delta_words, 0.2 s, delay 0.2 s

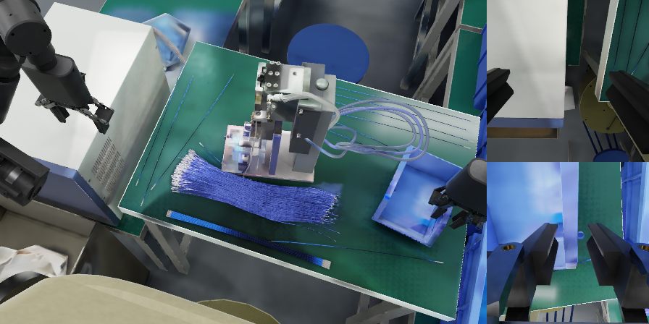R 414 859 275, 0 100 0, 85 0 -52, 27. L -331 802 458, 1 100 -3, 96 -2 -29, 78. Camera 938, 0 91 42, 100 0 0

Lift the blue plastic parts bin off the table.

R down 9 away 1 tipaway 0 close 27 L right 2 down 1 tipaway 0
